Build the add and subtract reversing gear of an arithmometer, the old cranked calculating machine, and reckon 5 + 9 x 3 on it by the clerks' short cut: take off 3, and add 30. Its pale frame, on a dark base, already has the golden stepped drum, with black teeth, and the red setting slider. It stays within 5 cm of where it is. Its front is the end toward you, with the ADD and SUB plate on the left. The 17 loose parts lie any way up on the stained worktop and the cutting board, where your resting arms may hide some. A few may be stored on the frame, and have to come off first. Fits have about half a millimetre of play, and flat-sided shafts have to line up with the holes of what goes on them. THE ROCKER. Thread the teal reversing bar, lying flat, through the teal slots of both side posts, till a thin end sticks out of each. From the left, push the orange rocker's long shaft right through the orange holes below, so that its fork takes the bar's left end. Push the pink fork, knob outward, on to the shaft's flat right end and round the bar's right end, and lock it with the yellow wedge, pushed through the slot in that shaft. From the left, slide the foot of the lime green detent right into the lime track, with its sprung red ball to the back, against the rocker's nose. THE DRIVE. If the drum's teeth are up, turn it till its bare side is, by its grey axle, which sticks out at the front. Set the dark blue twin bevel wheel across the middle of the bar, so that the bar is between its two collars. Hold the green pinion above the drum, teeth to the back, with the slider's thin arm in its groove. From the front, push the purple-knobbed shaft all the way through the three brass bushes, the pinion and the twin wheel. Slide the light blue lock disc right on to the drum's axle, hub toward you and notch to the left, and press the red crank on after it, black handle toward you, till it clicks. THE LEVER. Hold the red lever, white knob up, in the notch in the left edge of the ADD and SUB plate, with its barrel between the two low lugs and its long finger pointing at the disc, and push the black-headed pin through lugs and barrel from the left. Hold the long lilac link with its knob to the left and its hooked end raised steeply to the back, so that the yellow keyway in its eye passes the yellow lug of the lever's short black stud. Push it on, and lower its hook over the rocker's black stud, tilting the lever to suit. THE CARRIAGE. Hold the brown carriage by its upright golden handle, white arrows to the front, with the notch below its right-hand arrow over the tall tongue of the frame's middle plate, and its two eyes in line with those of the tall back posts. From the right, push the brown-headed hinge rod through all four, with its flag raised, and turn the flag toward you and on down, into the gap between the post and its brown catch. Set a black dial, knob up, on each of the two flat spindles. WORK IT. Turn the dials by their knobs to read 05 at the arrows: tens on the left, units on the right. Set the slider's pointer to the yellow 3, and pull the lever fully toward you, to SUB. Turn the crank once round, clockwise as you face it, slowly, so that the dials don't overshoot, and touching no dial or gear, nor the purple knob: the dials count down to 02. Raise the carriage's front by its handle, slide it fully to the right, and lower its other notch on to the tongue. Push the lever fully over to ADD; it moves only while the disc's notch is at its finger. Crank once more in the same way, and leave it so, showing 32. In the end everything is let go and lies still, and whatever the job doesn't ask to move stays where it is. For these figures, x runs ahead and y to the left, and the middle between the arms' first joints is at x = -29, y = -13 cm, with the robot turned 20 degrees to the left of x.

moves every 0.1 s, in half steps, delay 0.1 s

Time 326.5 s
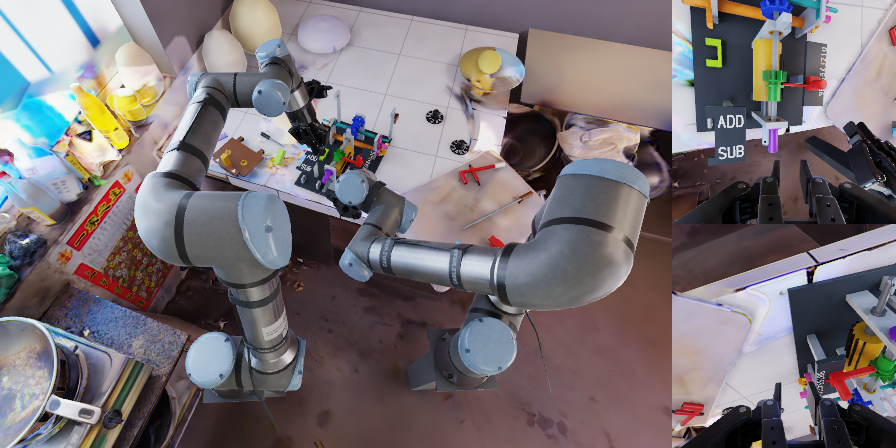C562 R522731410521578559418481554029 L485713422530594481585465461023

hold
L495506509499502504500
L482516529496502510500
L463532560493502517500
L440554594487504526500
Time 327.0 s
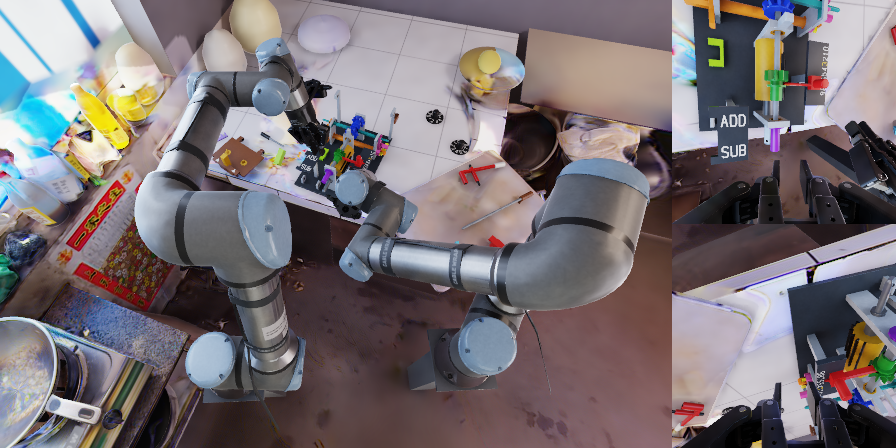C562 R522731410521578559418481554029 L484713423528594481585466460023

L420576624482506535500
L398596645480508544500
L382616654477510550500
L372630656476512551500
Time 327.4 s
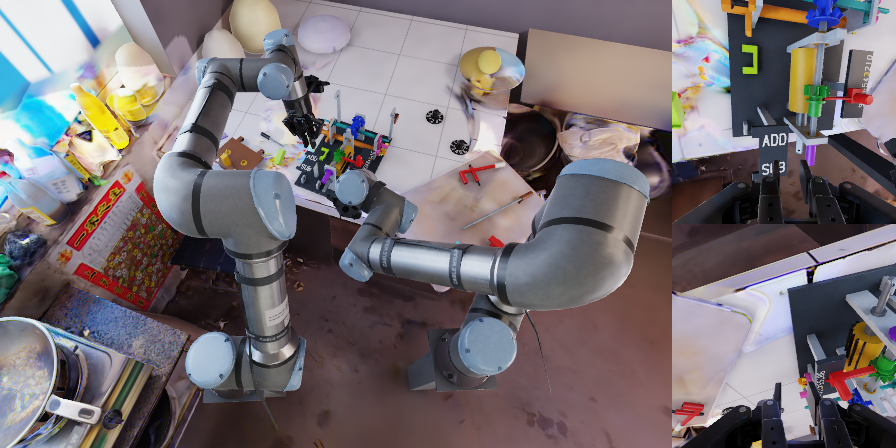C562 R522731410521578559418481554029 L475720436515595474588475460023

L368640645476514551500
L373640628477514550500
L383634608479514545500
L402616584482512538500
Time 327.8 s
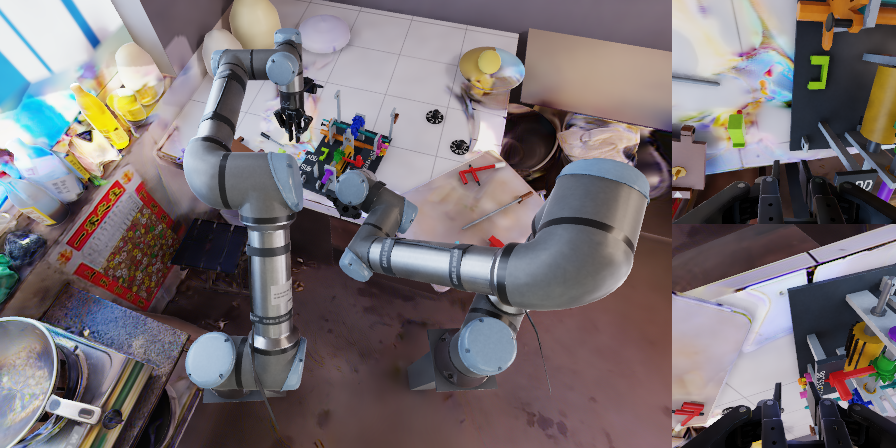C562 R522731410521578559418481554029 L460736454493593465590490457023

L427590558486510528500
L453562535491506519500
L471538520494504510500
L485522511498502506500
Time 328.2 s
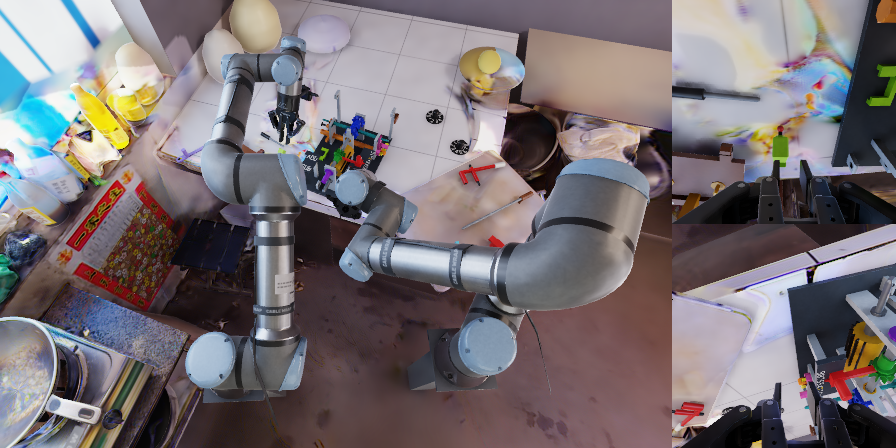C562 R522731410521578559418481554029 L450747462480589460588499453023

L493514505
L497510503
L499508501
L500506500
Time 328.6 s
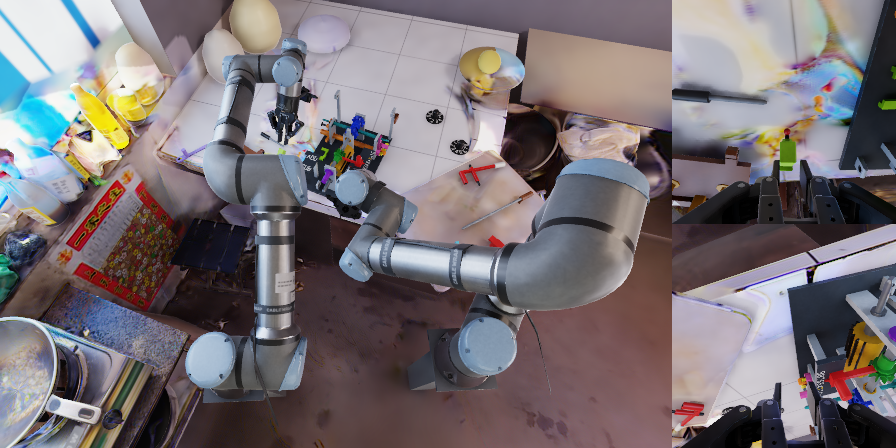C562 R522731410521578559418481554029 L448748463478589459588500453023

L500504500
hold
hold
hold
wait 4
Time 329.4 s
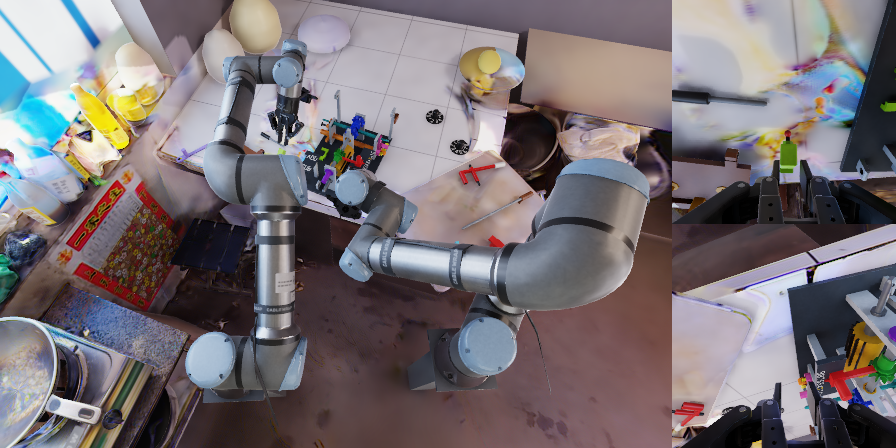C562 R522731410521578559418481554029 L448749463478589459588501453023

L498508496500500500519
L495520490500500500519
L494530486500500500519
L492532485500500500519
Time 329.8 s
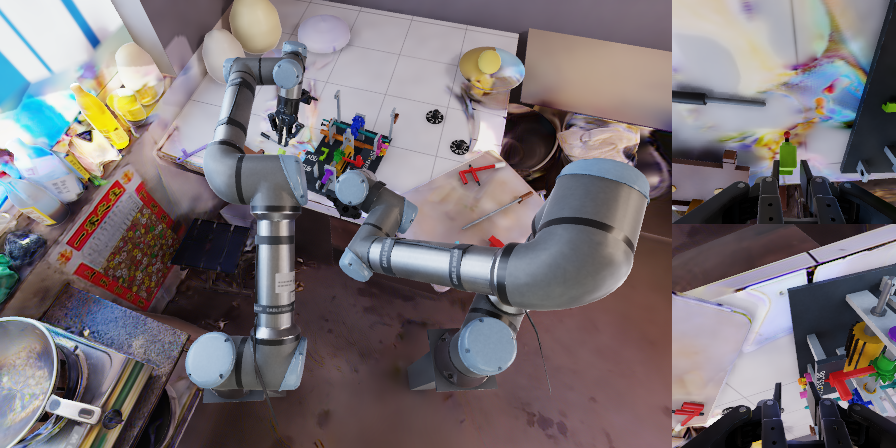C562 R522731410521578559418481554029 L448750463478588459588500453023

L491534484500500500505
L489532485
L491528486
L489526488
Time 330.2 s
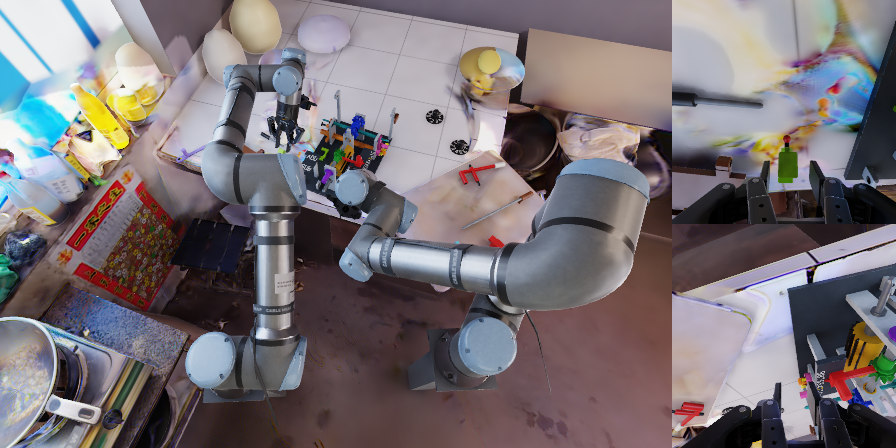C562 R522731410521578559418481554029 L447755460478588459588500453042

L491524489
L492520491
L494512495
L496506496
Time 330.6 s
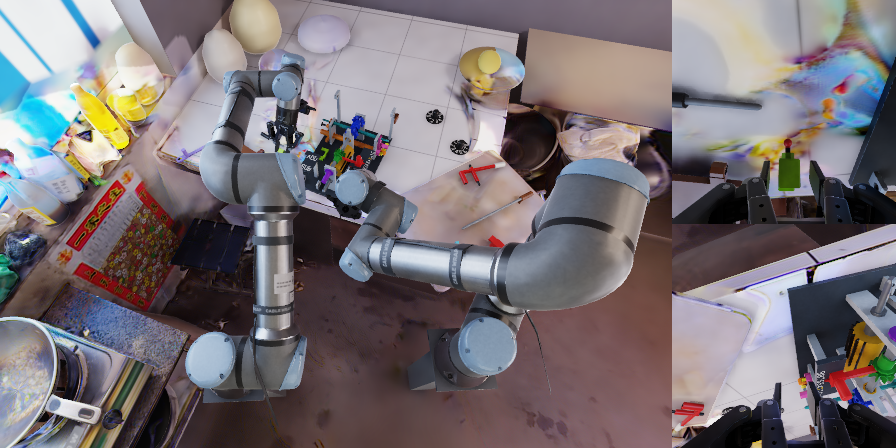C562 R522731410521578559418481554029 L447758459478588459588500453042

L496500499501500501460
L497498500501500501460
L499496501501500501460
L499496501
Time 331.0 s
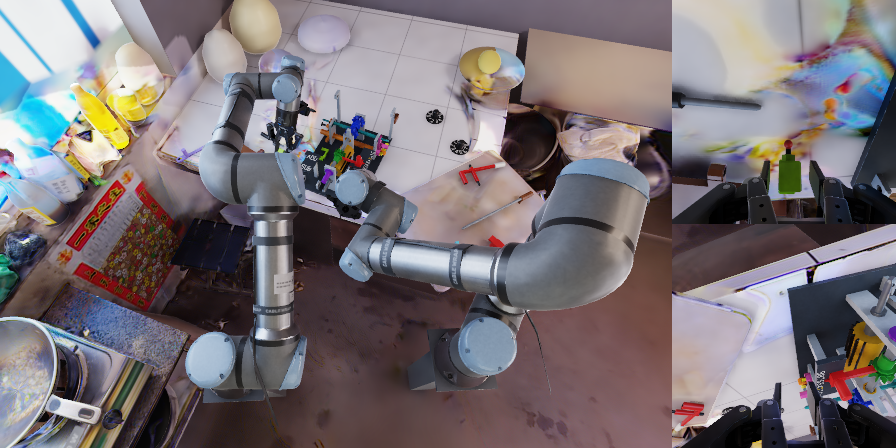C562 R522731410521578559418481554029 L446759458478588459588500453034

L499496501500500500473
L500496500500500500480
L500498500500500500480
L500498500500500500480
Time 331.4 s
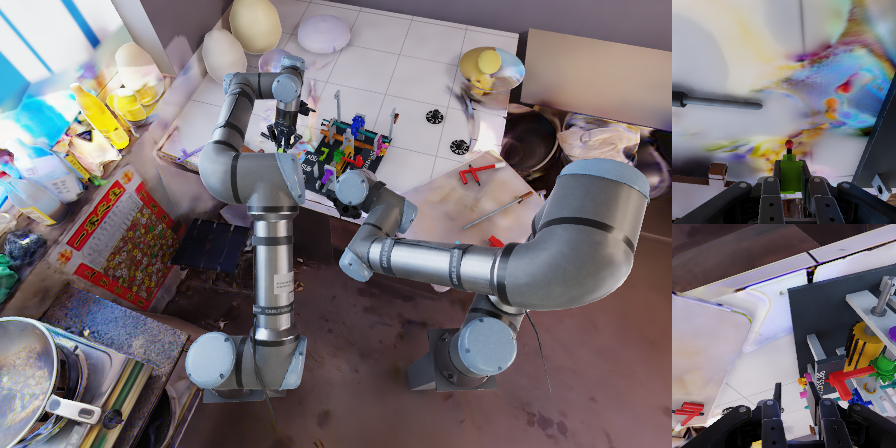C562 R522731410521578559418481554029 L446759458477588459588501453021

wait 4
L500488500
L500476500
L500472500
L500464500
L500460500
L500462500
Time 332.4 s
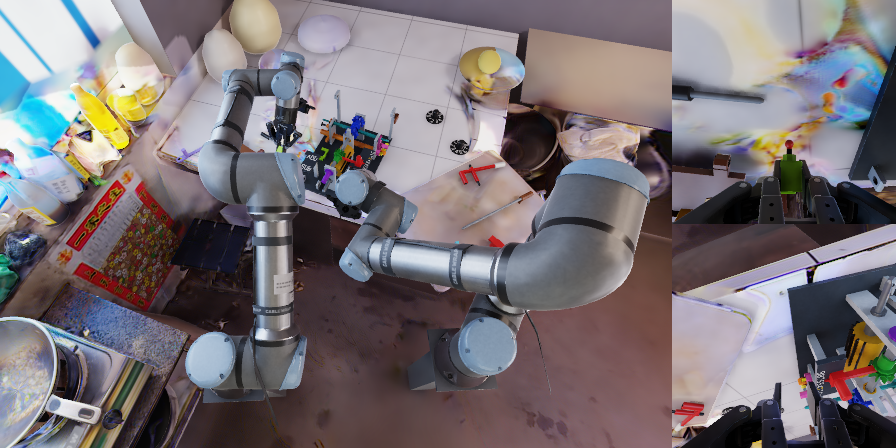C562 R522731410521578559418481554029 L446756458477588459588501453021

L500470500
L500482500
L500490500
L500496500
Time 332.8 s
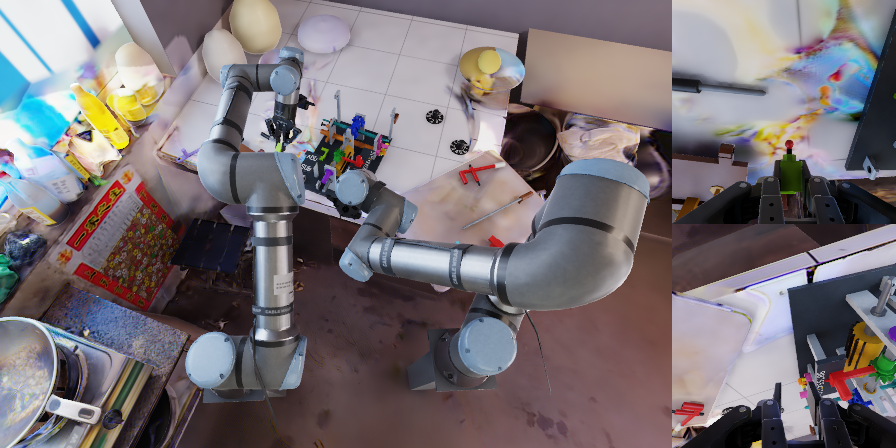C562 R522731410521578559418481554029 L446752458477588459588501453021

hold
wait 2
L512500505511498494490
L525500508522498487490
L526500510525498487490
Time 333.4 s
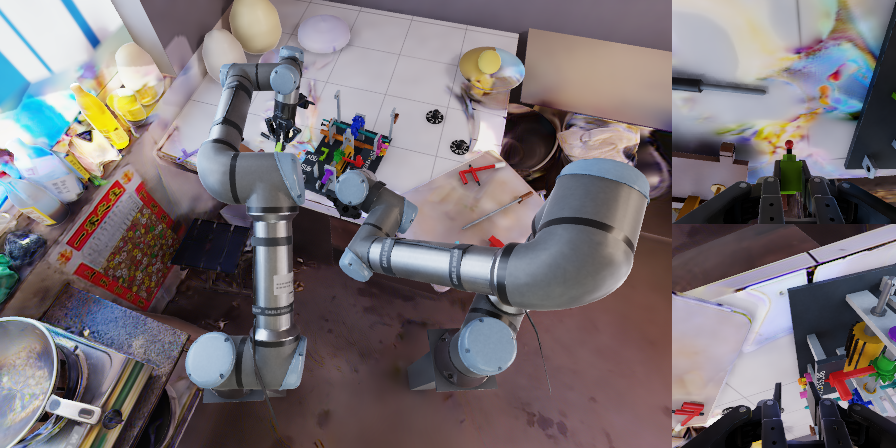C562 R522731410521578559418481554029 L446751459478589460588501453021

L533502511532498483490
L538500512536498481490
L533502511532498483490
L538500512536498481490
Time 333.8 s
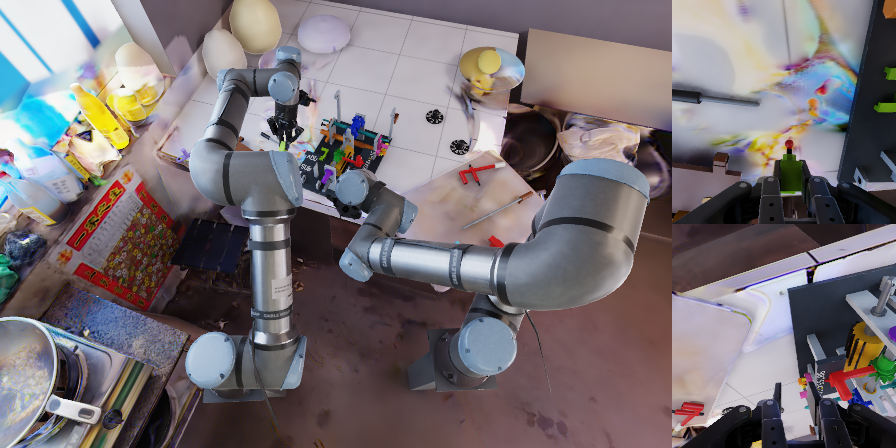C562 R522731410521578559418481554029 L450751460483594470589501454021

L539500513539498481490
L535500512533498484490
L538500512536498481490
L541500515539498481490
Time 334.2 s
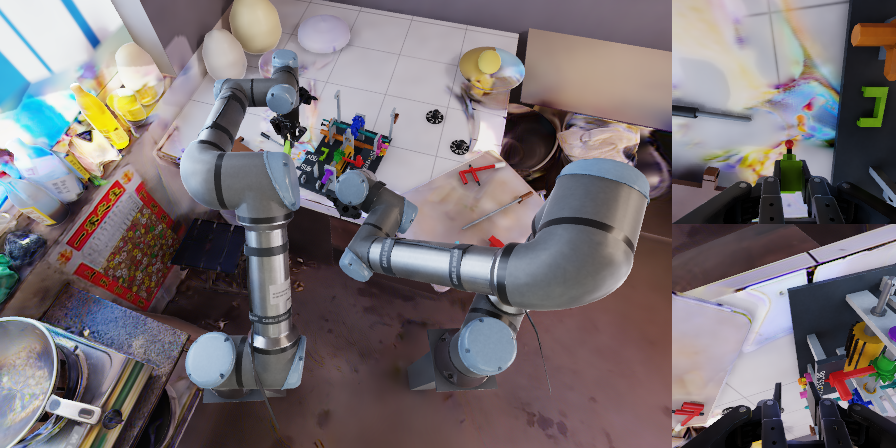C562 R522731410521578559418481554029 L455751462492599486589501455021

L535500512533500484490
L536500513534498482490
L536500513534498482490
L535500512532498483490
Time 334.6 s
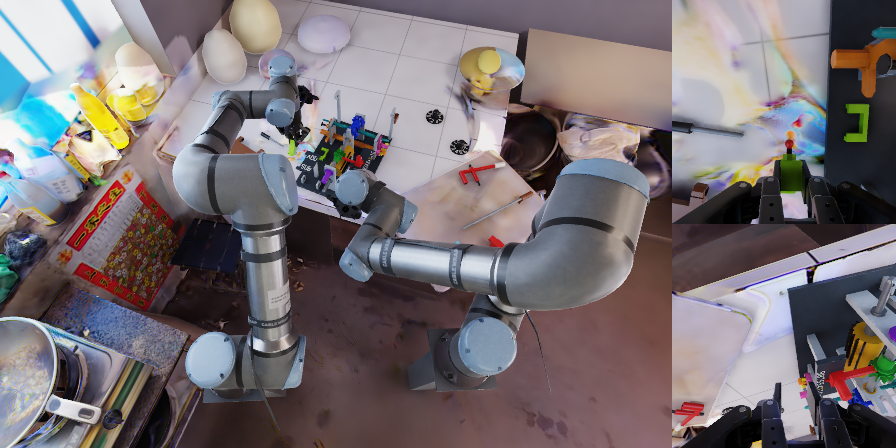C562 R522731410521578559418481554029 L459751464499600501590501456021

L533500511532498483490
L532500509530498484490
L530500508529498486490
L527500508526500486490
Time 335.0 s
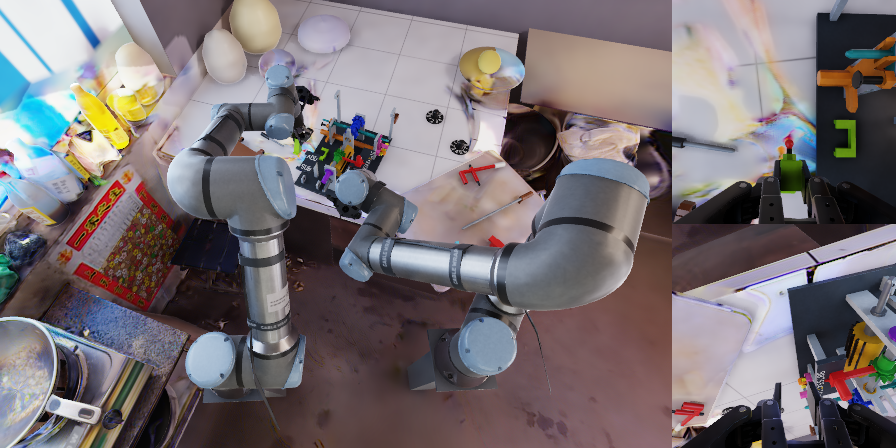C562 R522731410521578559418481554029 L463750465506599514590500457021

L526500507525500487490
L523500507523500489490
L522500506521498489490
L519500506519498490490
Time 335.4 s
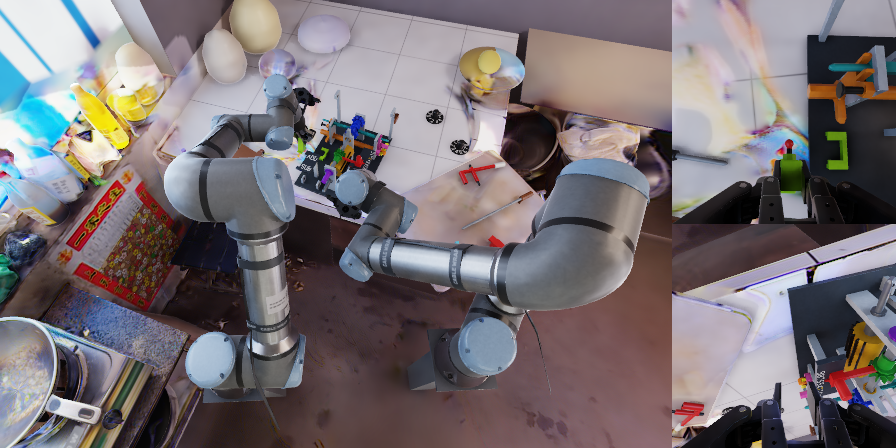C562 R522731410521578559418481554029 L466750467512596525590500457021

L517502505516498491490
L517502505515500492490
L513502503512500492490
L513502503511500494490
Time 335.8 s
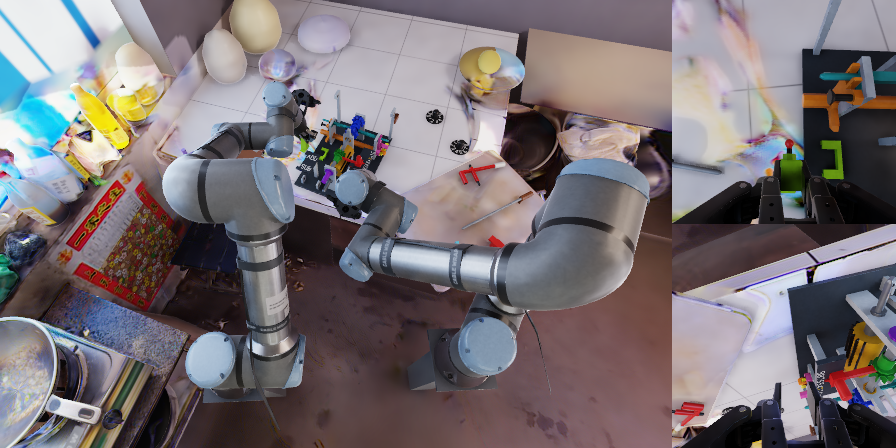C562 R522731410521578559418481554029 L469750467515594532590500457021

L511502502510500495490
L511502502510498495490
L510502501510498495490
L510502501510500495490
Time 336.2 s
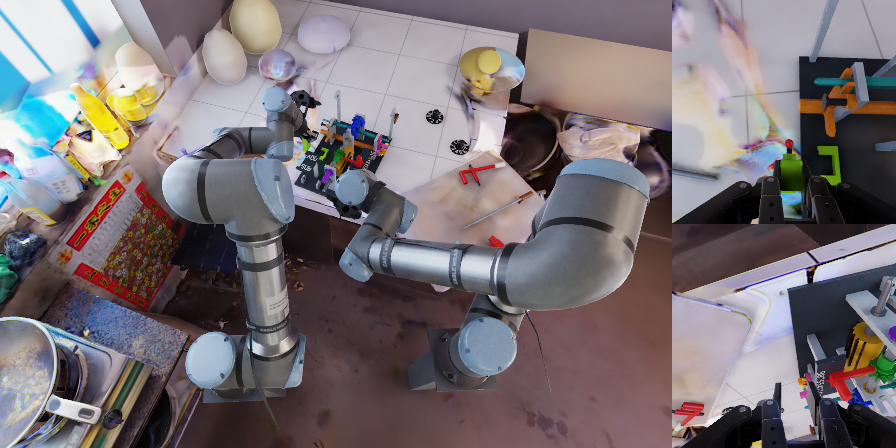C562 R522731410521578559418481554029 L470750468517592536590500457021

L510502501507500495490
L510502501507500495490
L509502502507500495490
L509502502507500495490
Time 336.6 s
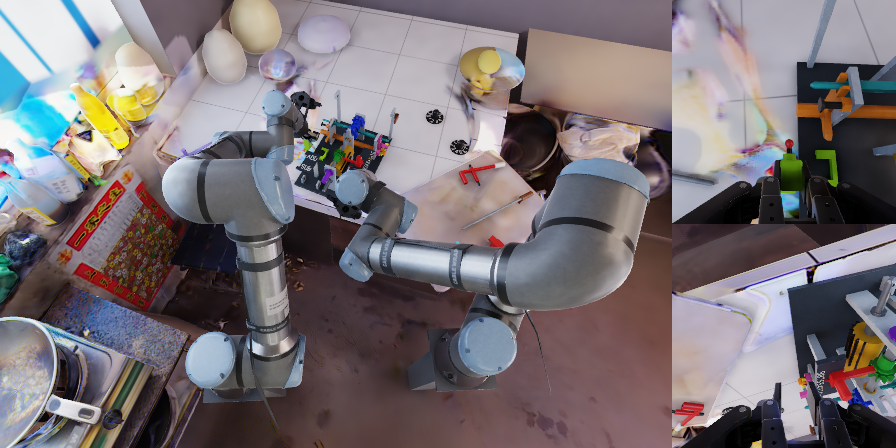C562 R522731410521578559418481554029 L471749468519590539591499458021

L509502502508500497490
L507504501508500497490
L507504501508500497490
L508504499507500495490
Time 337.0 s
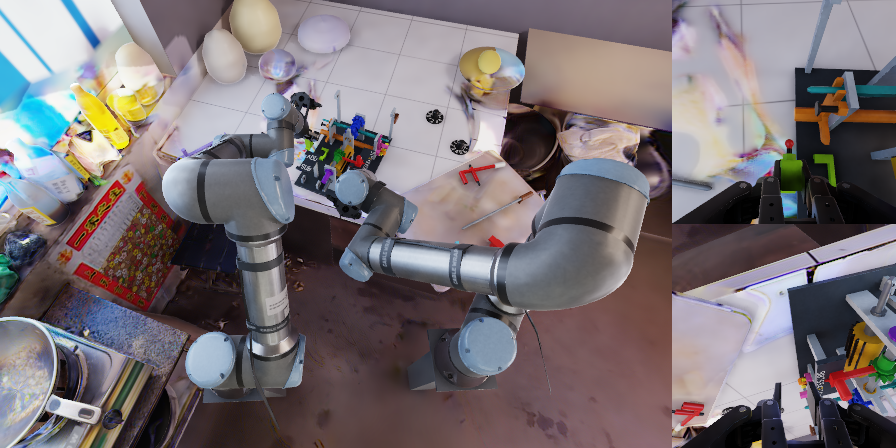C562 R522731410521578559418481554029 L472749469520588542591500458021

L506506500
L504506498
L501506499
L501506499
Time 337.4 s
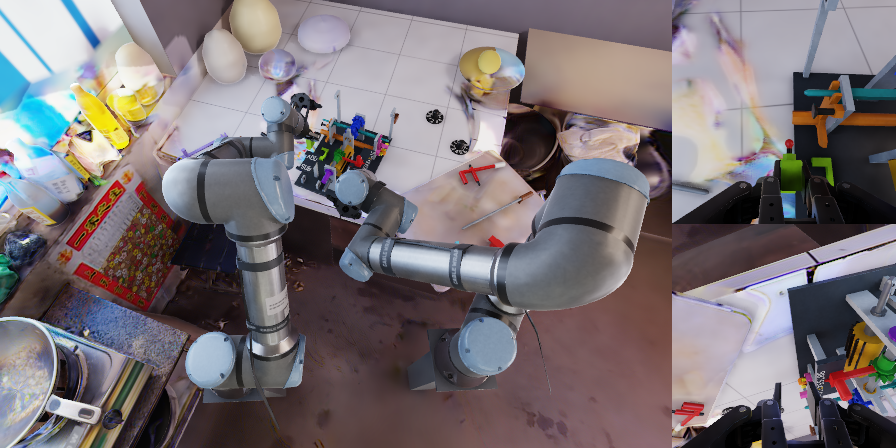C562 R522731410521578559418481554029 L473749469522587545590499457021

L501508499
L501508499
L501506499
L501504499
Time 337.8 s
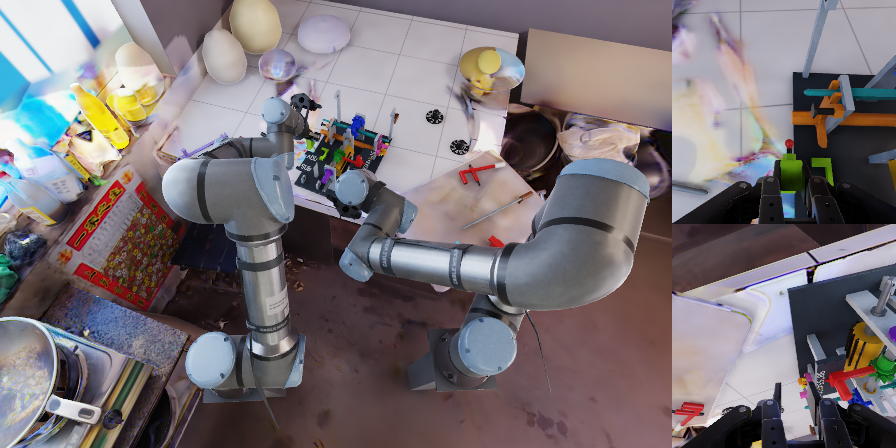C562 R522731410521578559418481554029 L473749469522587545591499457021

hold
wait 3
L505506497
L512514492
L511514494
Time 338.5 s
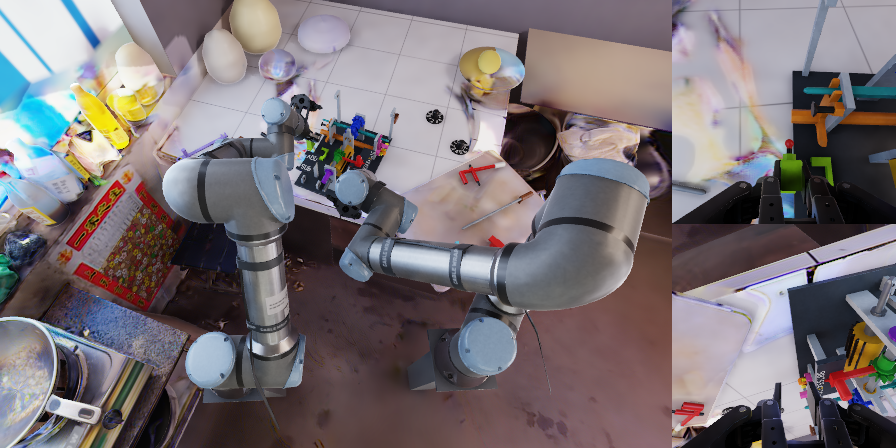C562 R522731410521578559418481554029 L473750469522587544591499458021

L515520492
L516522491
L515520492
L515520492
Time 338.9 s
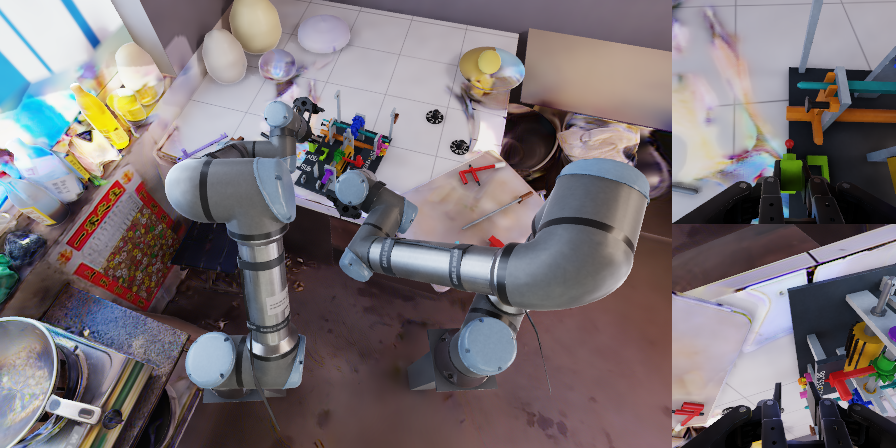C562 R522731410521578559418481554029 L475752468522587544591499457021

L517520493
L512516495
L512512495499500499490
L510510495
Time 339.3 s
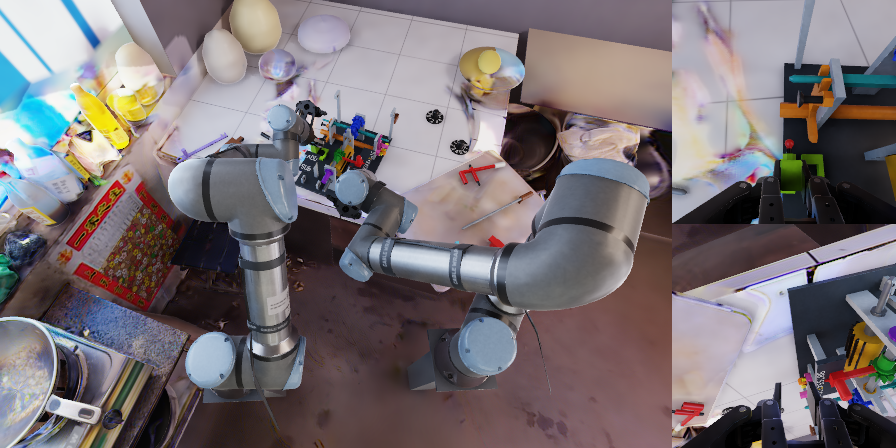C562 R522731410521578559418481554029 L477754467522587544591499457021

L510506495
L511504494
L514502494
L515500492
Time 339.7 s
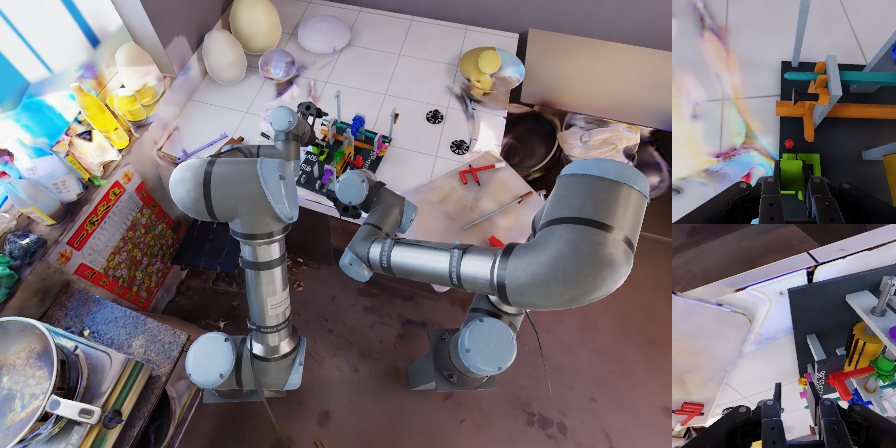C562 R522731410521578559418481554029 L478755466522587544591498458021

L514500494
L514500494
L514500494
L514500494
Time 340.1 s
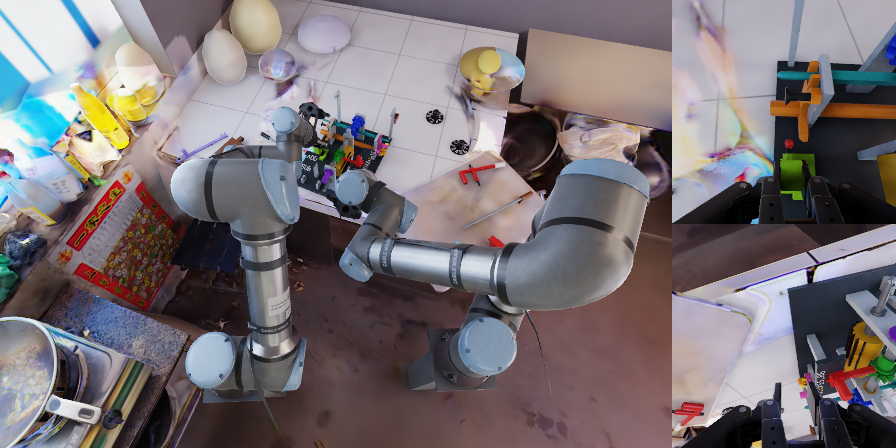C562 R522731410521578559418481554029 L479755466522587544591498458021

L512500492
L511500494
L510500495
L510498495
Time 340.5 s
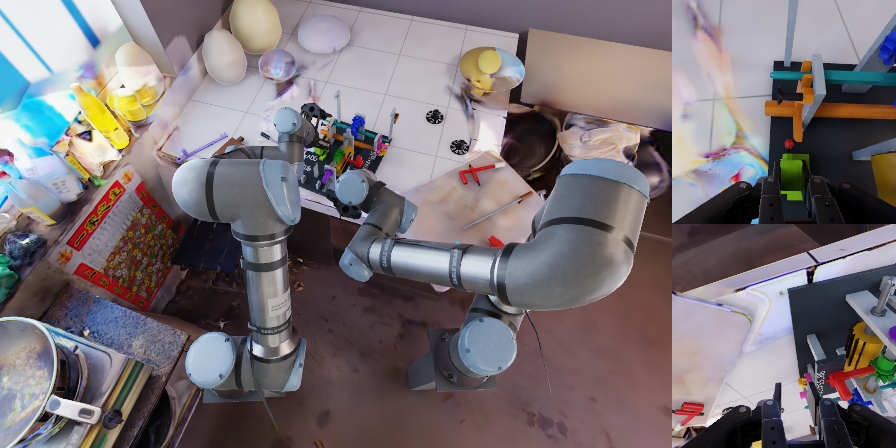C562 R522731410521578559418481554029 L481755465522587544591498458021

L508498494
L508498494
L508498494
L508498494
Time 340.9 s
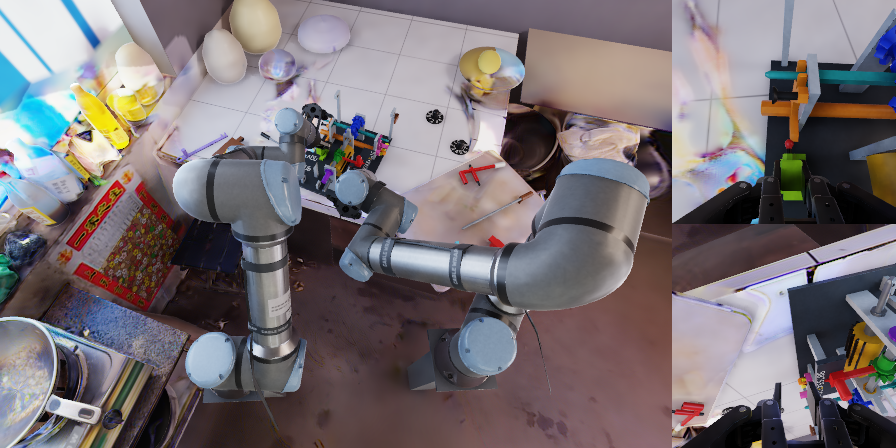C562 R522731410521578559418481554029 L482755465522587544591498458021

L507498495
L510498495
L510498495
L510498495
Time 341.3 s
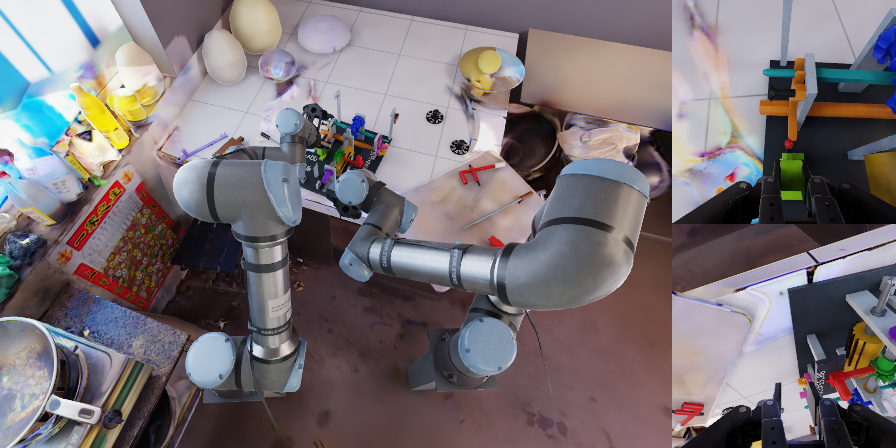C562 R522731410521578559418481554029 L482755464522587544591498458021

L510498495
L510498495
L508498497
L508498497
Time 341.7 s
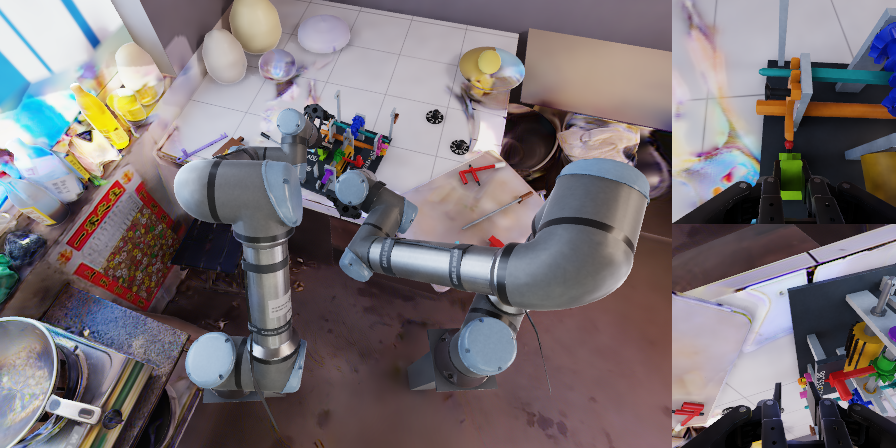C562 R522731410521578559418481554029 L483755464522587544591498458021

L508498497
L505498497
L505498497
L505498497
L505498497
L505498497
L505498497
L505498497
L505498497
L505498497
L505498497
L505498497
L507498498
L504500498
L500500500500500500490
L500500500500500500514
L500500500500500500509
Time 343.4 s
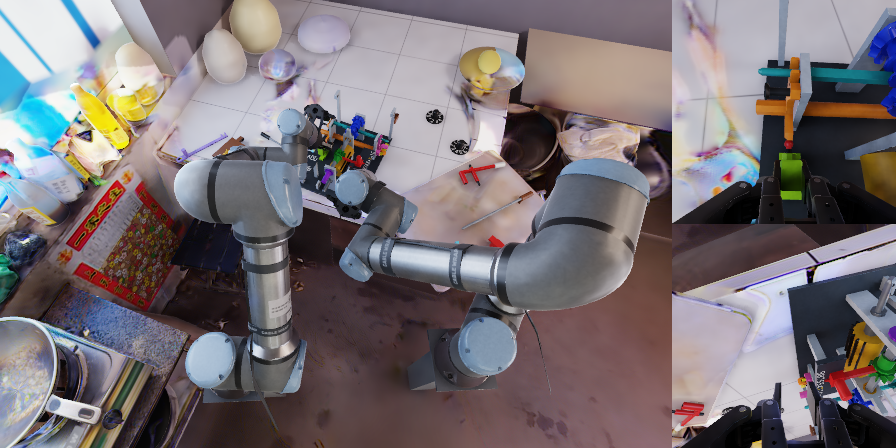C562 R522731410521578559418481554029 L483755464522587544591499458021

L500500500500500500509
L500500500500500500509
hold
hold
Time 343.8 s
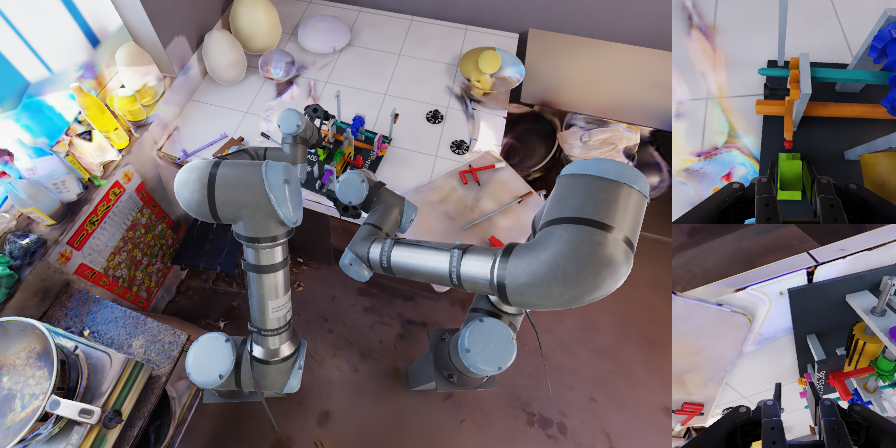C562 R522731410521578559418481554029 L483755464522587544591499458029

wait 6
L497488495
L494478489
L492468485
L491460484
L490458481
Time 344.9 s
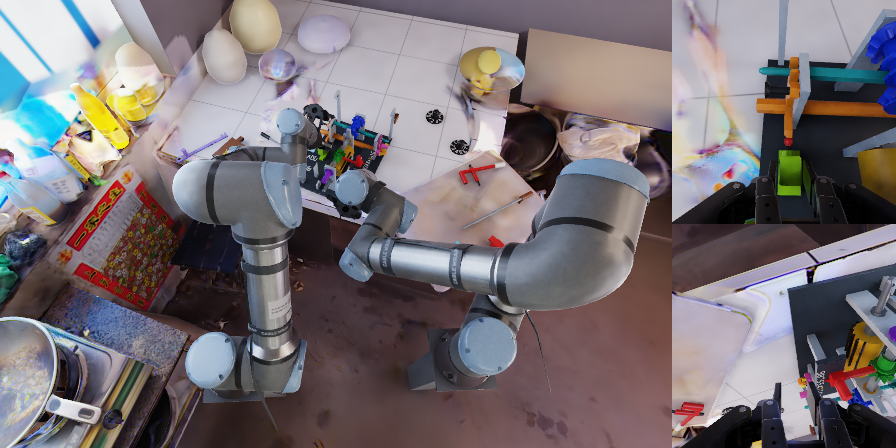C562 R522731410521578559418481554029 L483754463522587544591498458029

L490456481
L489454479
L490456481
L492466485
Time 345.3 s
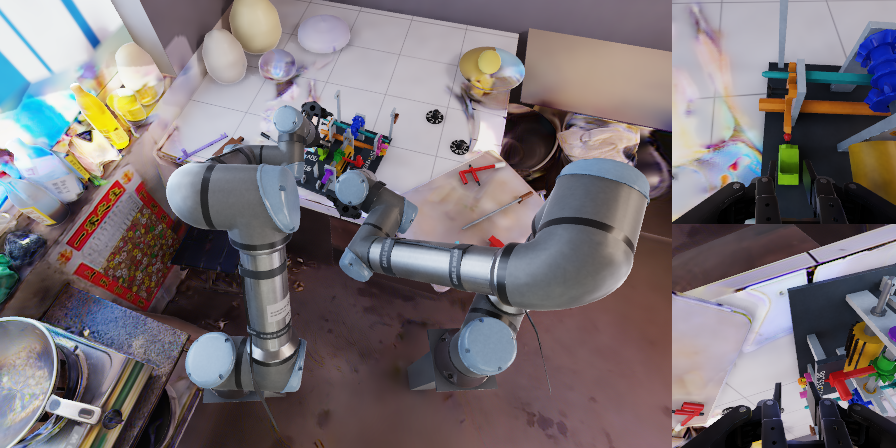C562 R522731410521578559418481554029 L482750461522587544591498458029

L495476490
L497484495
L498490496
L499494499
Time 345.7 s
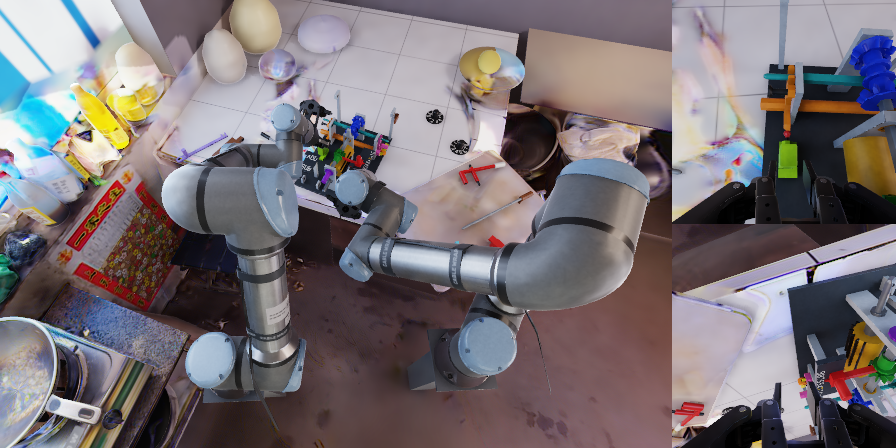C562 R522731410521578559418481554029 L481746459522587544591498458029

L500496500
hold
hold
R504504496499500499500
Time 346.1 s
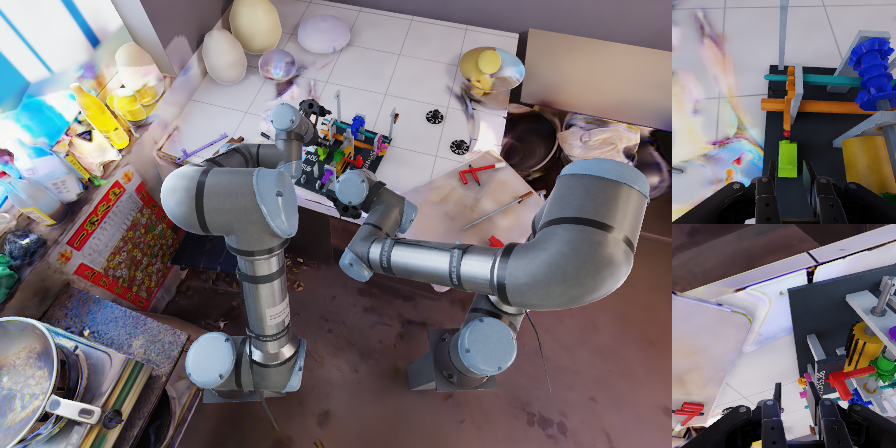C562 R522731410521578559418481554029 L481746459522587544591498458029

R518516486492496491500
R541534469480494480500
R569552449468490466500
R599568427453486456500
R627576405441484445500
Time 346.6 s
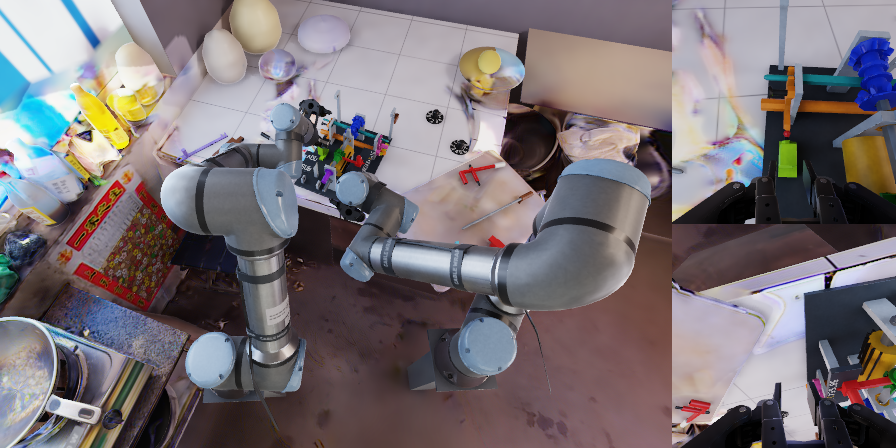C562 R526734407525580554416491553029 L481746459522587544591498458029

R652576383430484440500
R669570364421484435500
R682556349415484436500
R686540339413486439500
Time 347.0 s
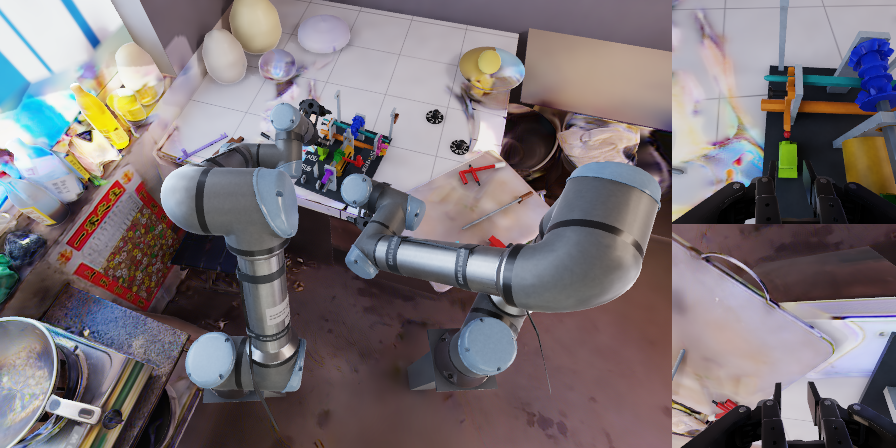C562 R543744394542584534414525545029 L481746459522587544591499458029

R680520336413490441500
R668504341418492448500
R647490355425496455500
R619482378438498464500
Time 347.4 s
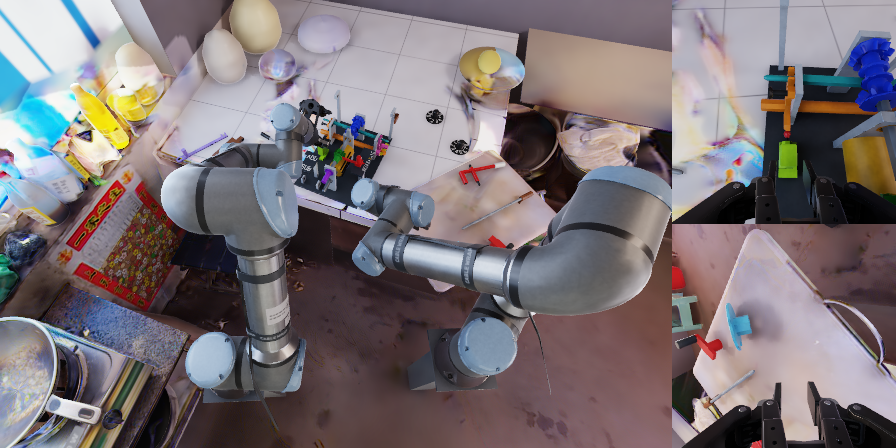C562 R564747375562578508423558526029 L481746459522587544591498458029

R587482408453500474500
R556486440469500483500
R533490465482500490500
R517494481491500495500
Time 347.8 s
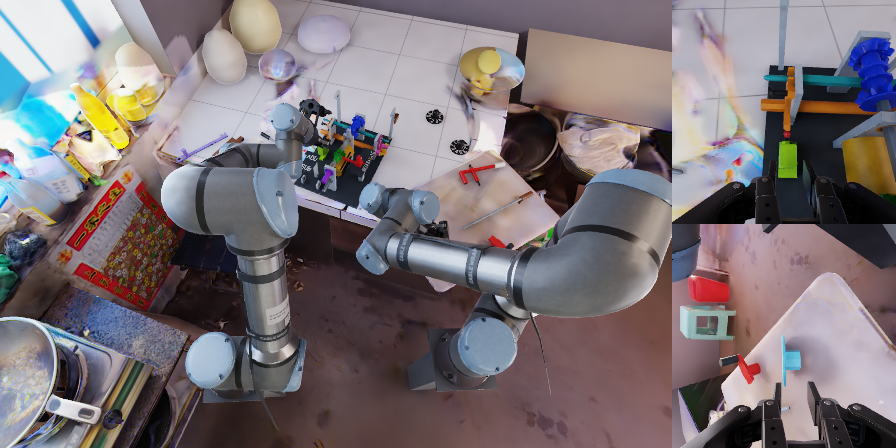C562 R576746363571570492431571511029 L481746459522587544591498458029

R509496490
R505498494
hold
hold
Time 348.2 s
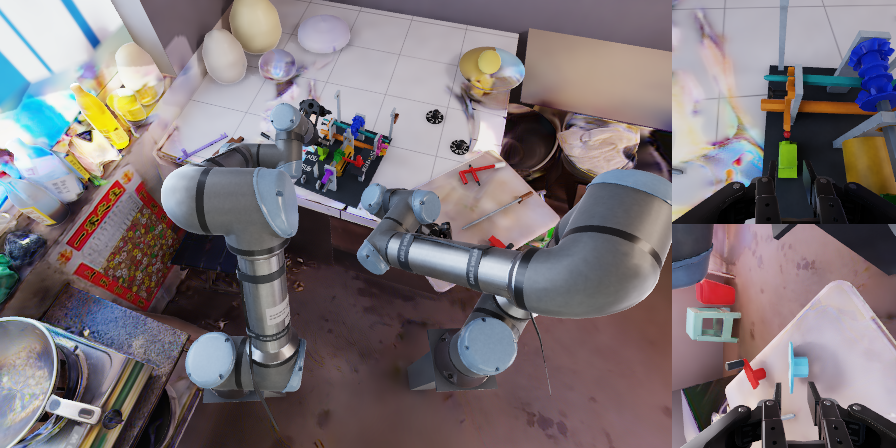C562 R578745361572569490432573509029 L481746459522587544591498458029

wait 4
R507510501
R516518500
R524526500
R530530500500500497500
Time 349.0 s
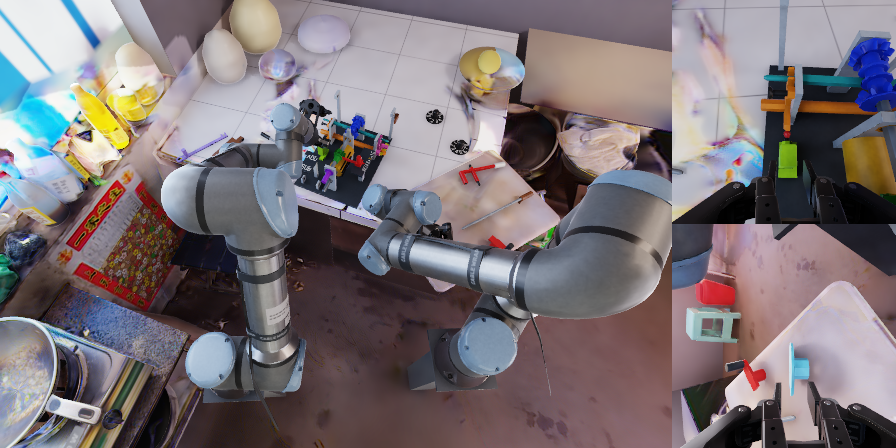C562 R578745361572569490432573509029 L481746459522587544591498458029

R532530497500502497495
R532530497
R528526495
R527524497
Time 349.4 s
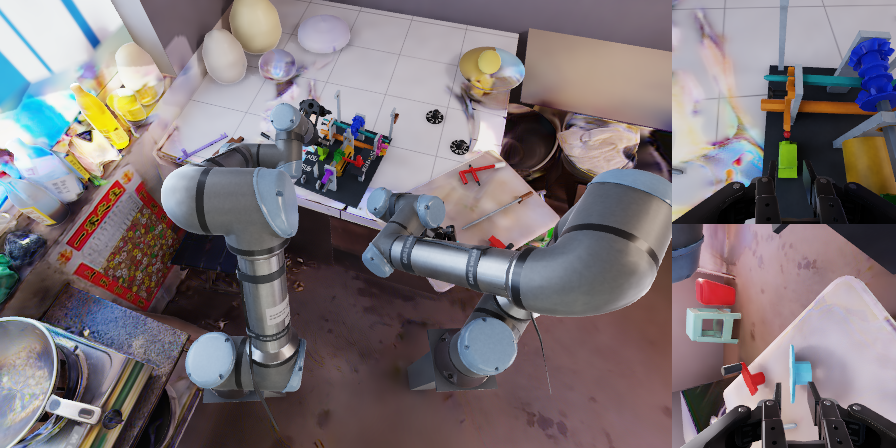C562 R582749361572568490432573509028 L481746459522587544591498458029

R524524497
R520520499
R514514499
R508510499
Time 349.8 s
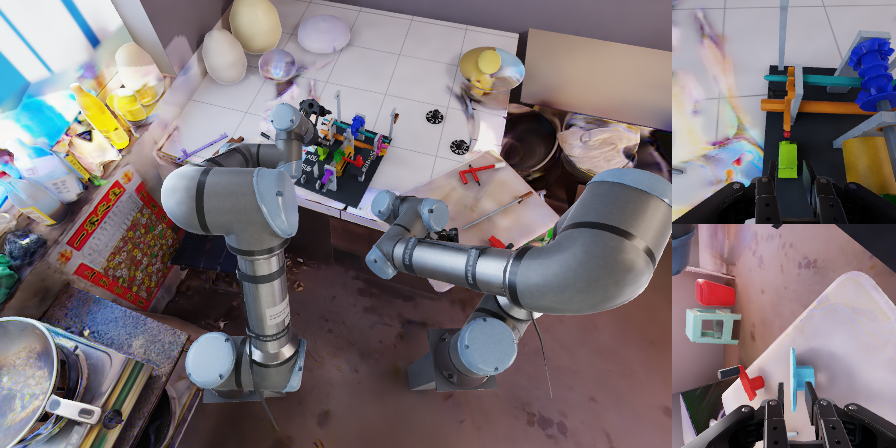C562 R585752360573568490433573510024 L481746459522587544591498458029

R506506500500500500475
R503502500500500500475
R503502500500500500475
hold
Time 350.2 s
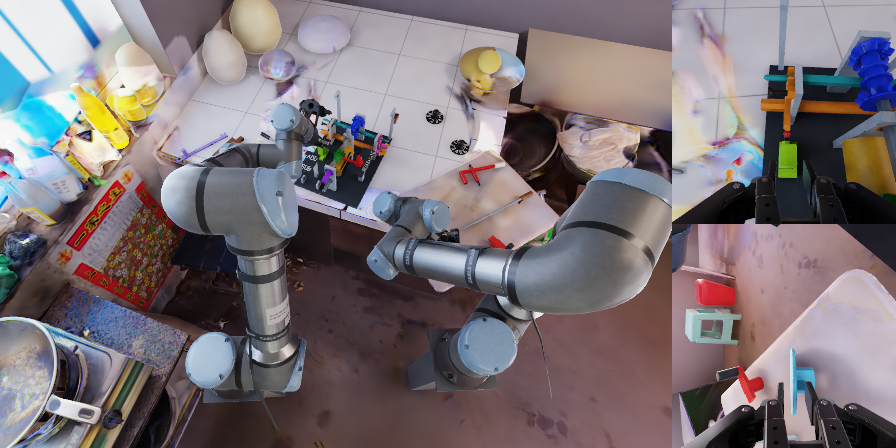C562 R586753360573568490433573510020 L481746459522587544591498458029

R501500501500500500485
R500500500500500500495
R500500500500500500495
R500500500500500500495
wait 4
R500488500
R500476500
R500470500
